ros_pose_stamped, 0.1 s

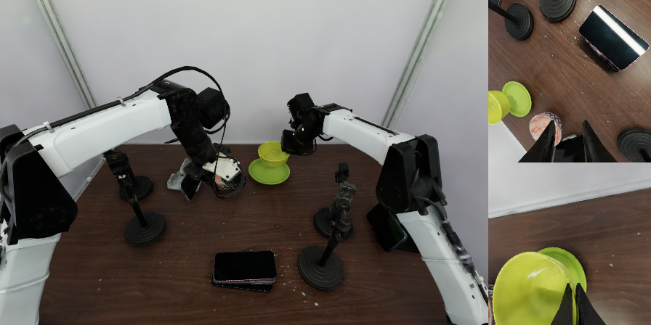R 572 -152 94, 52 18 -83, -2 -98 -22, 6. L 327 60 172, -1 -35 -94, -69 68 -25, 33. Camera -88 6 583, 77 0 -63, 0 -100 0
right_pose: {position: {x: 0.5718, y: -0.1521, z: 0.0944}, orientation: {x: -0.957, y: 0.039, z: -0.269, w: 0.103}}
right_gripper: {position: 0.0060}
left_pose: {position: {x: 0.3270, y: 0.0597, z: 0.1721}, orientation: {x: 0.366, y: -0.913, z: 0.165, w: 0.070}}
left_gripper: {position: 0.0333}

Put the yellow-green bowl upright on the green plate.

right_pose: {position: {x: 0.5695, y: -0.1498, z: 0.0808}, orientation: {x: -0.958, y: 0.022, z: -0.275, w: 0.079}}
right_gripper: {position: 0.0000}
left_pose: {position: {x: 0.3273, y: 0.0589, z: 0.1728}, orientation: {x: 0.366, y: -0.913, z: 0.166, w: 0.069}}
left_gripper: {position: 0.0344}
